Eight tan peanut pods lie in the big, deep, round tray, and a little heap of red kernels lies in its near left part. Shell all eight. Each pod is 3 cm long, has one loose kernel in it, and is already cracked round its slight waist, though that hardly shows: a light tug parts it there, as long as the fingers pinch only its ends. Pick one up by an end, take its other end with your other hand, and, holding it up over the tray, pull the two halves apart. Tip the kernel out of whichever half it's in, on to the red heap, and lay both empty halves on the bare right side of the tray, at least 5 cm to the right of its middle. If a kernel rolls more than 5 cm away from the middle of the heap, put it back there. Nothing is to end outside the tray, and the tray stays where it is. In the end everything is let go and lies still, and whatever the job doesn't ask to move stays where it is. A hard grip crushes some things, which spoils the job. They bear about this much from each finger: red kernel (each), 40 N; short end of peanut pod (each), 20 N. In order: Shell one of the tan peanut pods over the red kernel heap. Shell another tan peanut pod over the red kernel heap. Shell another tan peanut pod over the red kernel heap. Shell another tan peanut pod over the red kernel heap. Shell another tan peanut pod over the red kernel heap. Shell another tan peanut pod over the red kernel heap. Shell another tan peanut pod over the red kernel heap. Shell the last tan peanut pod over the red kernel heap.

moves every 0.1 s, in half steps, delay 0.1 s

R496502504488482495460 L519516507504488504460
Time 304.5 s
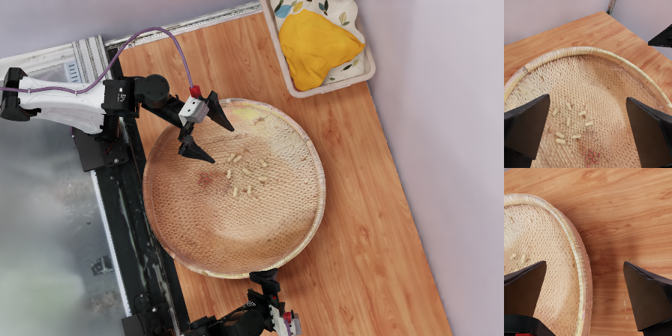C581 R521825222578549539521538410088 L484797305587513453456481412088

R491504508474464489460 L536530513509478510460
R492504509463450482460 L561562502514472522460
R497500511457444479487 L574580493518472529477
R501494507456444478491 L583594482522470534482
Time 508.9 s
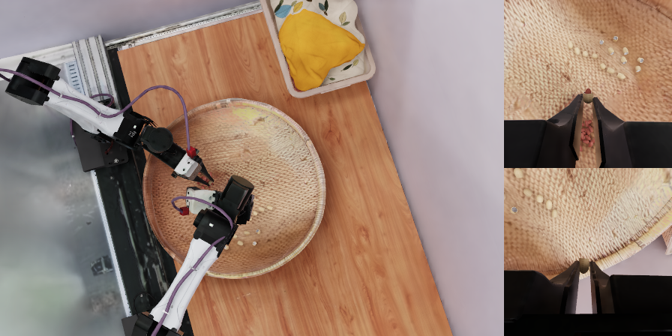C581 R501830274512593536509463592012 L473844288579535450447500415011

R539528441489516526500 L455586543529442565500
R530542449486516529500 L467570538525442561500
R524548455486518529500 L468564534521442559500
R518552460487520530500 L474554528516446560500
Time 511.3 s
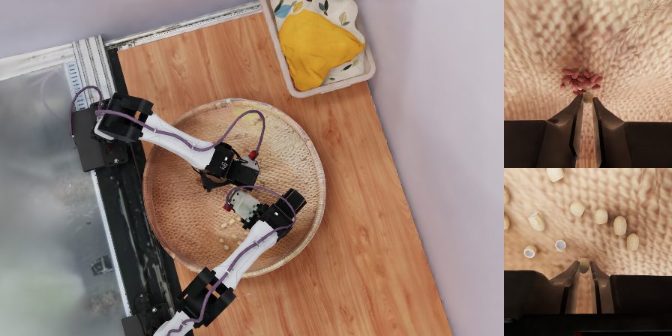C581 R513870260481597511550500587012 L470867292493600498526499403011

R495514488501502507500 L468488507497502530500
R494512487501502507500 L464486508499502523500
R494510487501502507500 L470486508500502518500
R492510485501502507500 L474488507501502516500
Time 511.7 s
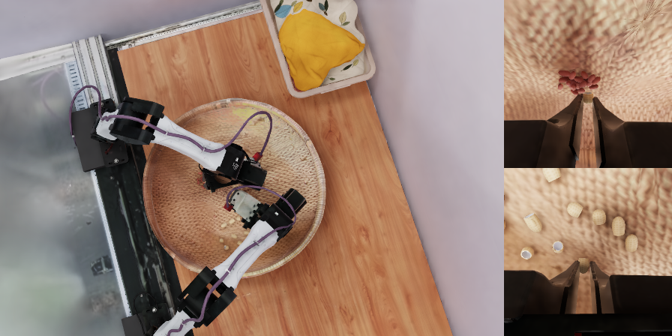C581 R513871261481597512550499587012 L470867292485599496525500403011

R492508485501502507500 L477488507501502516500
R494506487501502507500 L481490506501500513500
R496500493 L484494506501500510500
R496500493 L488498505501500507500
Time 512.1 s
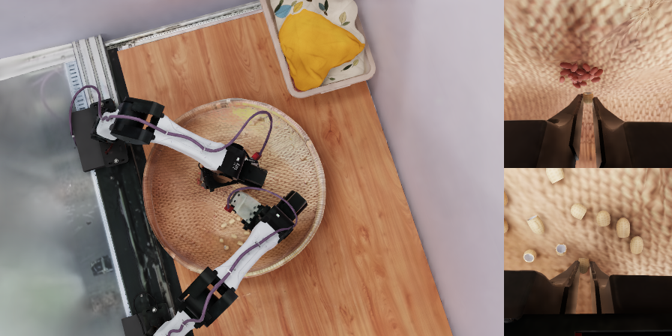C581 R513872260479597513551500586012 L468865292481598495524500403011

R496500493 L493500504
R498500494
R496500493
R496500493
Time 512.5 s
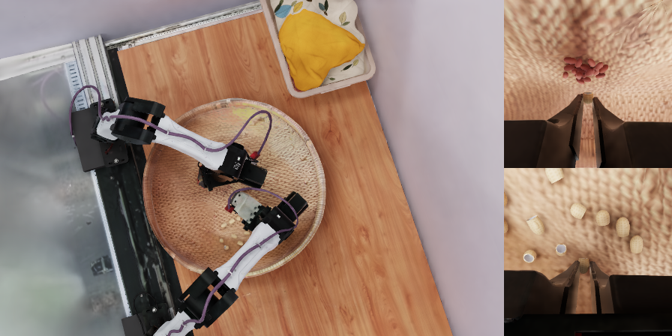C581 R513872260478597514552499586012 L466865293478597496524501403011

R498500494
R498500494
R498500494
R498500494
R498500494
R498500494
R498500494
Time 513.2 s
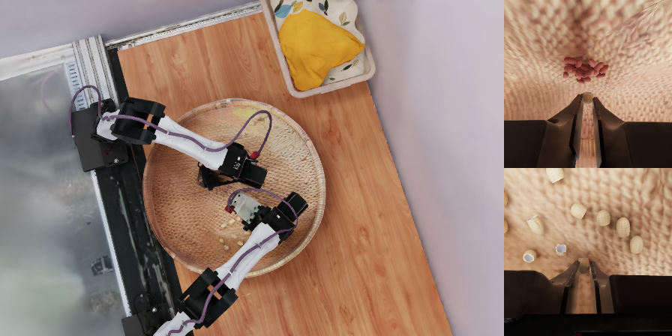C581 R513872260478597514551499586012 L466865293478597496524501403011

R486484481491500505512
R474468467487498512512
R483432469488502508509 L504498499500500497500
R509394489500504497500 L504498499502498496500
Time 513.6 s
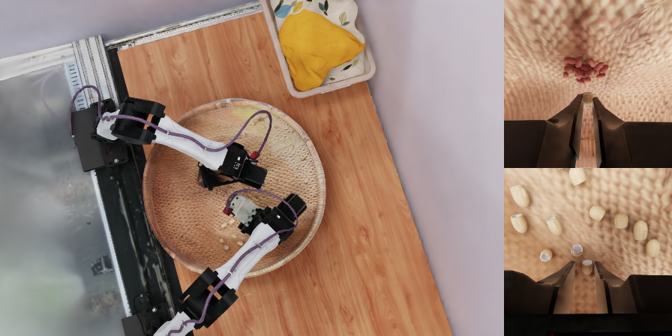C581 R509872255473596507551508586023 L466865293478597496524501403011

R545348505517512477500 L507496499505496490500
R566314508529522461500 L513494499508492485500
R569292490538530447500 L519486494511488477500
R569282476543538437500 L523478490516482470500
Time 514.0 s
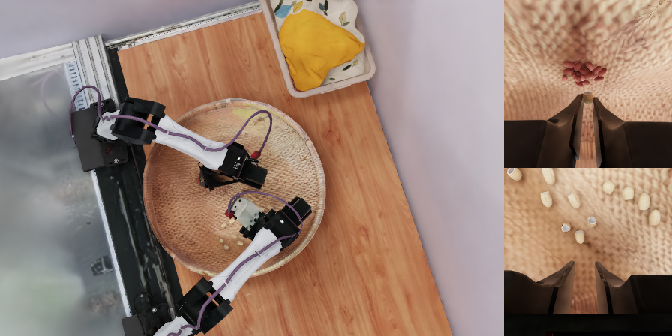C581 R512857252477597509555505583023 L468866292480598496525501403011

R574298453546540435500 L530466468521478454500
R580324437548538436500 L535460443523478445500
R590382409540538443500 L539464406525480435500
R600420392536538450500 L548472382524482431500
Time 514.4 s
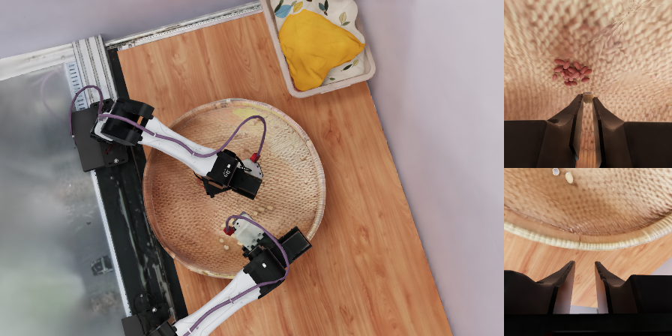C581 R519829239505596527567477571023 L472862287499600504531504405011

R588458400526532460500 L553482373520484429500
R580470418522524464500 L566482369514484426500
R563468471517510468500 L556508394509484438500
R549464507517500471500 L539530420507486451500
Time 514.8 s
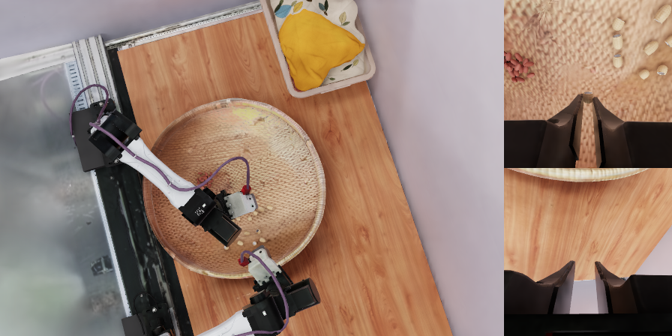C581 R526828218520594528577467554023 L475859266528595512532502405011

R544454531517496471500 L525548462506488468500
R539454532517496474500 L518558487505490479500
R533456535516494475500 L511560506508490488500
R532456533516494475500 L503558513509492492500
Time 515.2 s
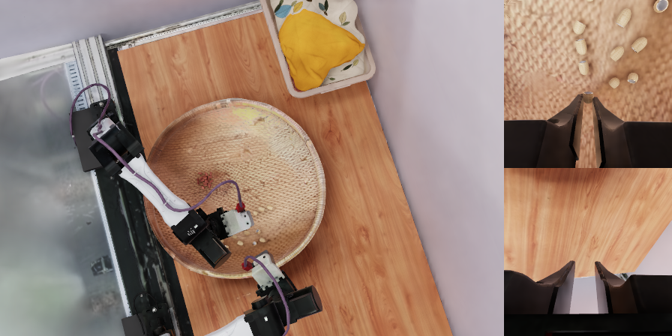C581 R528828216523593529577465553023 L477866259540591515534500406011

R529458530514496477500 L502538509507494493500
R526464523512496481500 L504522507505496493500
R520476517508498488500 L505510503503496492500
R513488512505498493500 L505508506503496492500
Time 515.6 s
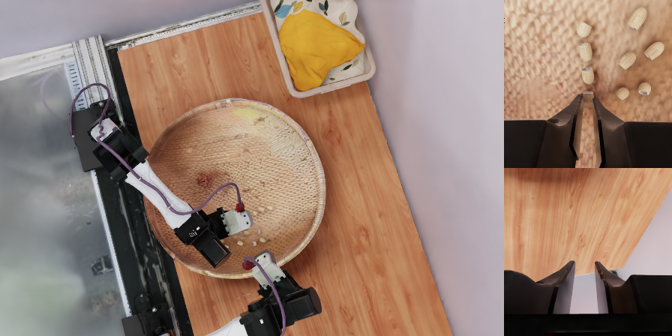C581 R531824219529589534574456551023 L477871259539590517535502406011

R509494508 L502508506505496493500
R507498505 L502508509505496493500
R504498502 L502506506503496495500
L502506506
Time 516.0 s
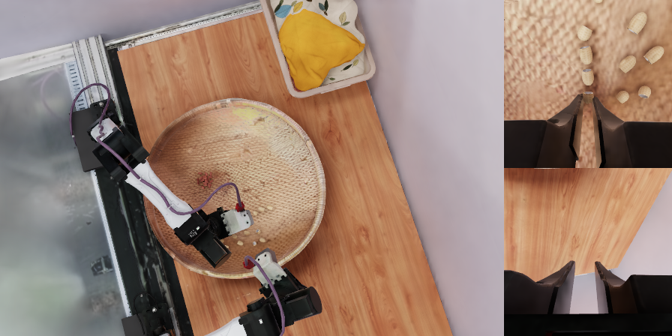C581 R532823220531588536572453551023 L477871260541590518536502407011

hold
R500504500
R499508499
R499508499
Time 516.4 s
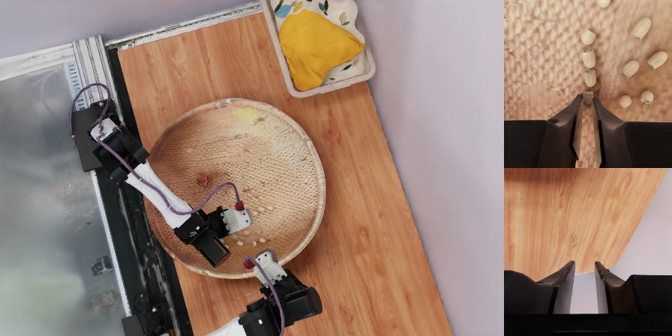C581 R533822220532587536572452551023 L478872261542589519537502407011

R499508499
R499508499
R499508499
R499506499
R497504497
